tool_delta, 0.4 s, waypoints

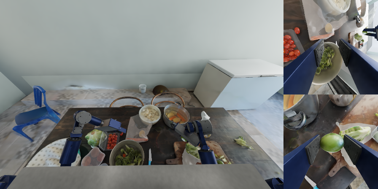R 328 705 320, 28 93 25, 68 -1 -73, 49. L -137 630 333, 59 79 15, 80 -56 -21, 33. Base. Camera 858, 0 65 76, 100 0 0

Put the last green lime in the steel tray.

R498641495497475519484 L500500500500500500501
